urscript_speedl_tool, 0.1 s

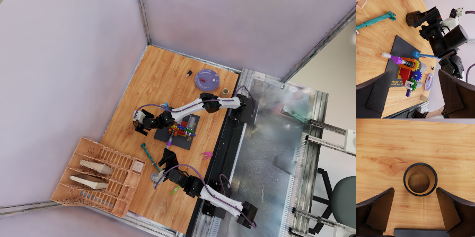R -232 1270 364, -81 53 23, 27 -1 96, 83. L -63 1127 142, -66 47 59, -8 -82 56, 84. Camera 1349, 0 95 30, 100 0 0

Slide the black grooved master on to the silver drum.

speedl(in_tool([0.000, 0.000, 0.000, 0.03, -0.02, 0.01]), a=5) # right
rq_move(0) # right
speedl(in_tool([0.000, 0.000, 0.000, 0.00, 0.00, 0.00]), a=5) # left
rq_move(1) # left
